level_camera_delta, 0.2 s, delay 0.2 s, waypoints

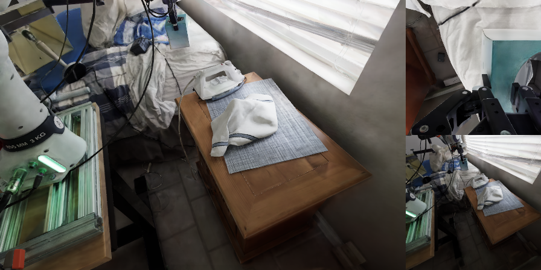R -186 380 1091, 0 100 7, -4 -7 100, 25. Camera 531, -9 75 66, 99 12 0

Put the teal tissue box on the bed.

R497527505500499501499
